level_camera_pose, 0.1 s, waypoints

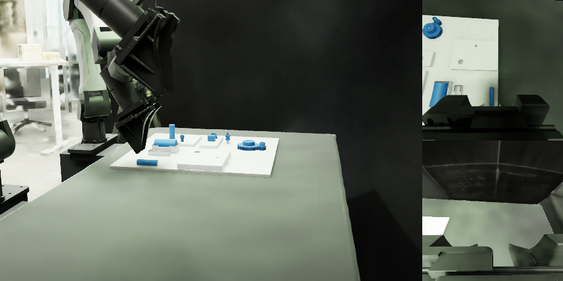R -80 96 809, 74 66 -12, -14 -1 -99, 73. L -173 281 1155, 52 85 -11, -16 -3 -99, 33. Camera 333, 0 22 97, 100 0 0
R480524452574566488486499401073 L457570539552585489484497401033

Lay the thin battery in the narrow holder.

R480524452574566488485499401073 L460572537552585489484497401028
